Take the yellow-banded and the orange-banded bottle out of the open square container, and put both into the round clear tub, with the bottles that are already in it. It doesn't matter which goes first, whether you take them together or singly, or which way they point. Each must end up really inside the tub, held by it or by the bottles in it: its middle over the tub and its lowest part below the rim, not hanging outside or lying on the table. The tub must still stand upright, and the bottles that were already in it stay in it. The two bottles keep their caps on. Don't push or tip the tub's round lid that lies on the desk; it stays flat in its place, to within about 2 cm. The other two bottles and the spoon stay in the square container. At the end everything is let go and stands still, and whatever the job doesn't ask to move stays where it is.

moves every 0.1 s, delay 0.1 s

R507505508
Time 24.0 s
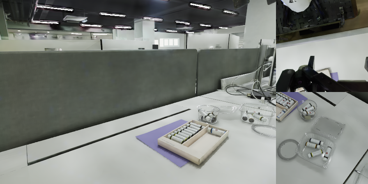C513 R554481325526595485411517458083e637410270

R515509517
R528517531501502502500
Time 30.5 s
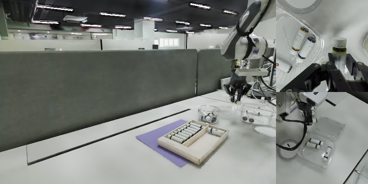C513 R621565457500600500400500506023e618441352

R440499502500505499490
R458504501499503499490
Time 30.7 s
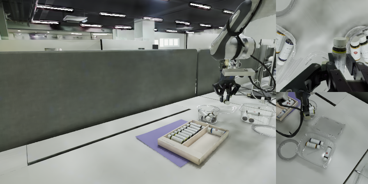C513 R607565457501600500400501509023e613442352

R471506501
R490504501
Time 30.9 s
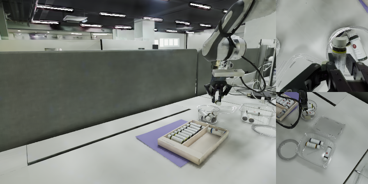C513 R601566457501600499401501510023e610444352

R497500501
R502498500
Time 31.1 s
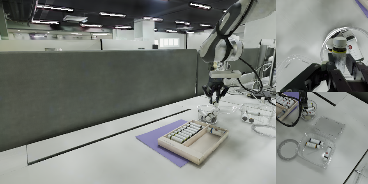C513 R600566457501600500401501510023e610444352

R502499500
hold
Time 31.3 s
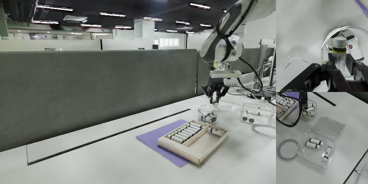C513 R600566457501600499401501510023e610444352

hold
hold
hold
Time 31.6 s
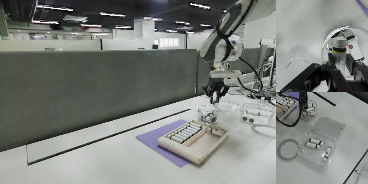C513 R600566457501600499401501510023e610445353

hold
R494505502
R488511504
R488520504
R494525503
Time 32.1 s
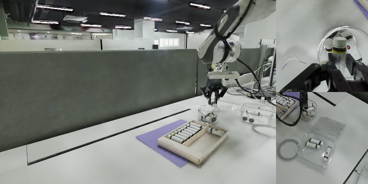C513 R596570458502600499401502510023e609447354

R499520502
R499513502
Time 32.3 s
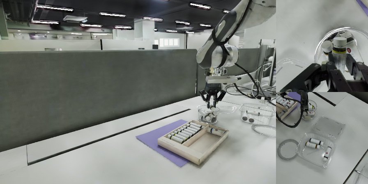C513 R597575458502600499401502510023e608450355

R498505502501501501514
R499503501501501501508
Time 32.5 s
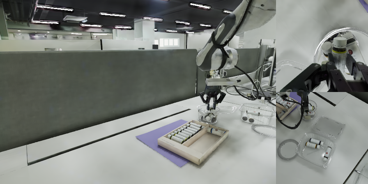C513 R597576458502600499401502511023e608451356

R499502500500500501508
R499502500
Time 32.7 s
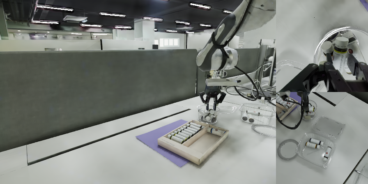C513 R597576458502600500401502511031e608451356

hold
hold
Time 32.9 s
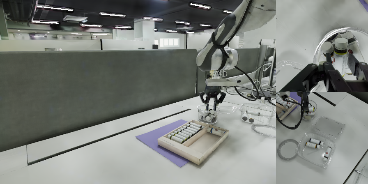C513 R597576458502600499401502511031e608451356

hold
hold
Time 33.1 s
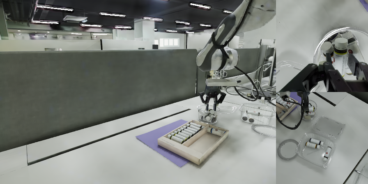C513 R596576458501600499401501511031e608451356

R503485500
R506471499
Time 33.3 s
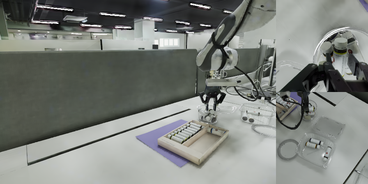C513 R596576459501600500401501511031e609450355

R532469493501503502500
R555479488501505504500
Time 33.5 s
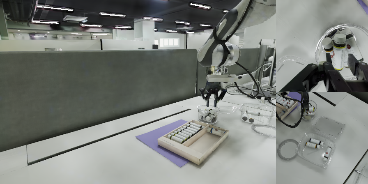C513 R600567458500600500401500513031e612445353

R572496487503510508500
R567499489504514511500
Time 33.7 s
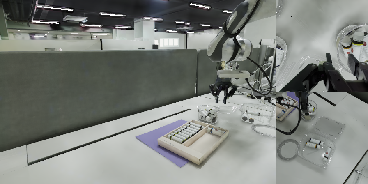C513 R617566456495600502402495520031e618441352

R563500488505516513500
R564500488505516514500
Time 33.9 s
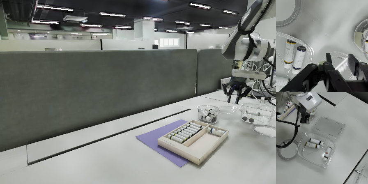C513 R631566455486599506406485532031e626439351

R562500489504513512500
R558501491504511510500
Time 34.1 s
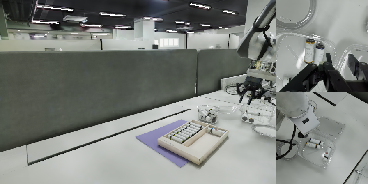C513 R646566453478597511412476541031e634437350

R538507494502507506500
R525513495501502503500
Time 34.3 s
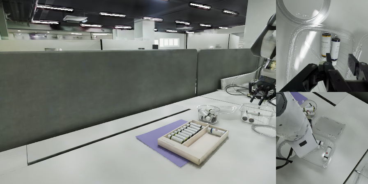C513 R656567451474595514416470546031e640438350

R507510499
R500502502
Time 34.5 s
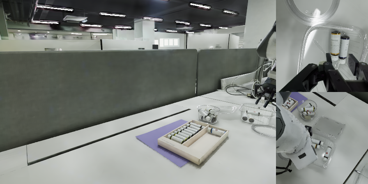C513 R658570451473595514416470546031e642439351

R498497501
hold
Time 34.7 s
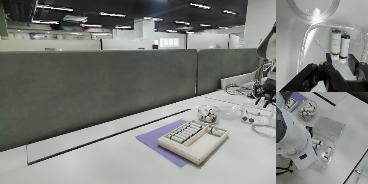C513 R658569452473595514416470545031e642439351

R500500498
hold
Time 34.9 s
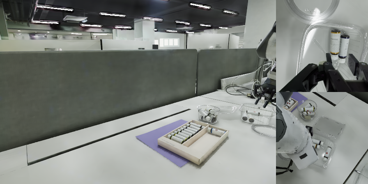C513 R658569451473595514416470546031e642439351

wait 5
R496510502
R492520505
R488534509
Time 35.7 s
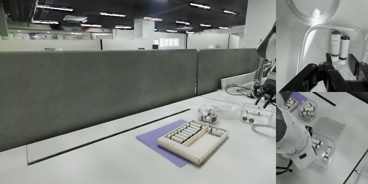C513 R656573451473595513416470546031e641441353

R487538511
R490530509
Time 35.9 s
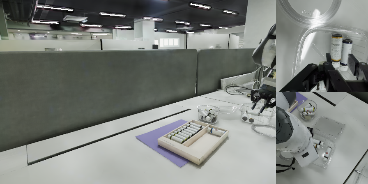C513 R653581453473596513416470546031e641446356

R494521507
R497512505
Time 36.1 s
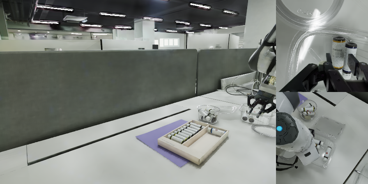C513 R652585454474596513416470546031e641449358

R498511504
R498506504501499500469
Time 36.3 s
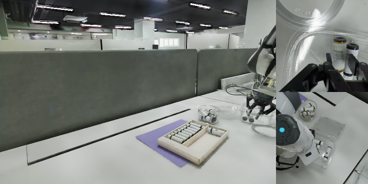C513 R651588454474596513416470546031e641451359

R497502504501499500469
R498500503501500500472
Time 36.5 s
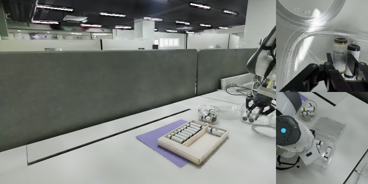C513 R651588454474595513416470545026e641451359

R500501501500500500478
R500501501500500500478
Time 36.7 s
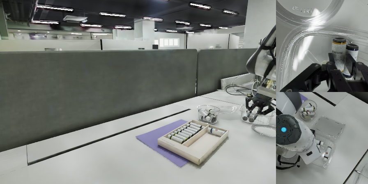C513 R650588455474595514416470545023e641451359

R500501501500500500478
R502487500
R504474499
R504451496
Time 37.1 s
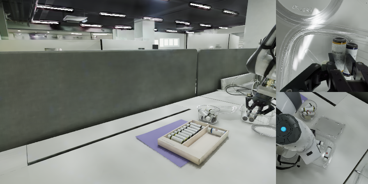C513 R651583455474595514416470545023e641448357

R503440493
R476451496498496497490
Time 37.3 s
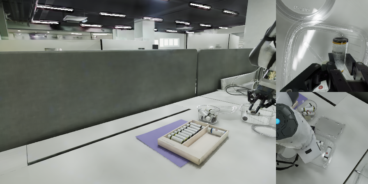C513 R652571455473595514416470545023e640441353

R450469500497492493490
R430492506496489489490
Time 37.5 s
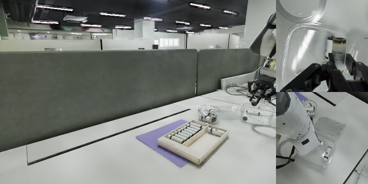C513 R646564454475596512413472541023e636437350

R432500508496487487490
R439501507496487487490
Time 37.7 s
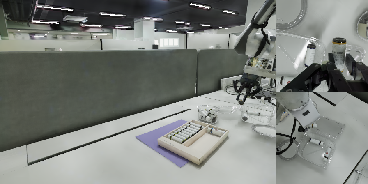C513 R630563455482598508408481533023e628437350

R438500509496487487490
R438500509496488489490
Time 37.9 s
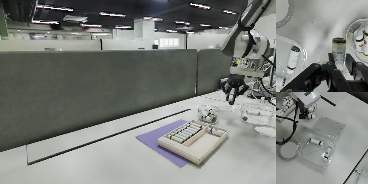C513 R616563456491599504403490524023e620438350

R442500509496491491490
R461504508498495495490
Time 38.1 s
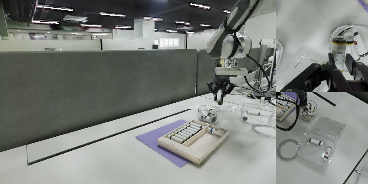C513 R602563457498600501401498516023e613441351

R473506506
R491505503
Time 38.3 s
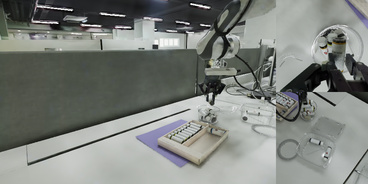C513 R593564458501600500401501513023e609444352

R498501502
hold
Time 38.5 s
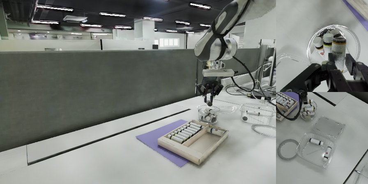C513 R592565458501600500401501513023e608445352

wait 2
R495510500
R491520501
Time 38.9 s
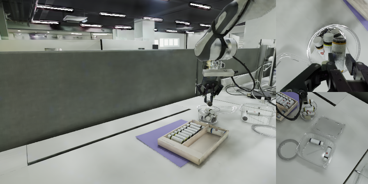C513 R592565458501600500401501513023e608446353

R492525502
R497521503
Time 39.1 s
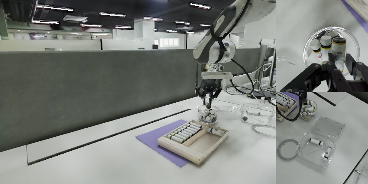C513 R590571458501600500401501513023e607448354

R501508501500500500514
R500501501500500501509
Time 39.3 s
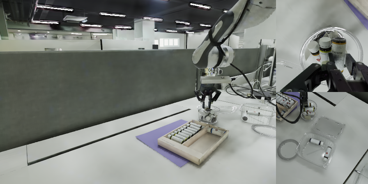C513 R590574458502600500401502513022e607450355

R499500501500500501509
hold
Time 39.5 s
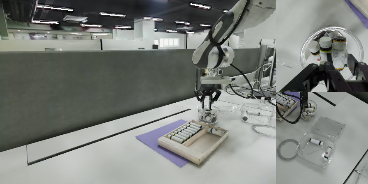C513 R590573459501600500401501513031e607450355

hold
hold
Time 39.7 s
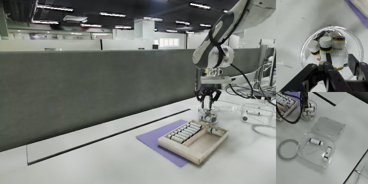C513 R590573459501600500401501513031e607450355

hold
R500487500
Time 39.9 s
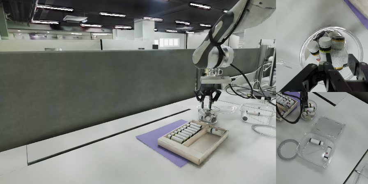C513 R590573459501600500401501513031e607450355

R500473500
R500456502500500500540
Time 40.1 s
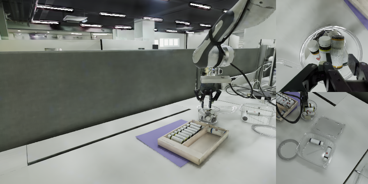C513 R590569459500600500401500513031e608448354

R503452504500500499540
R503461506500500499540
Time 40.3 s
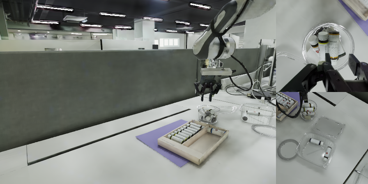C513 R590561460500600500401500513038e609445352

R502471506499500499540
R501488503499500499532
